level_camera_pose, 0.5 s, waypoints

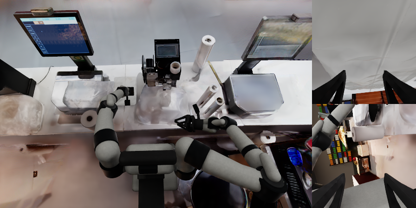R 114 849 208, -92 35 17, 34 94 -8, 58. L -238 1175 551, -11 90 43, -99 -9 -5, 53. Camera 1208, -1 94 35, 100 1 0
R528712302408535517534594492058 L441794388489590543401491495053

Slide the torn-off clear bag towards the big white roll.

R528712302408534517534594493058 L444795373490590542401491495054
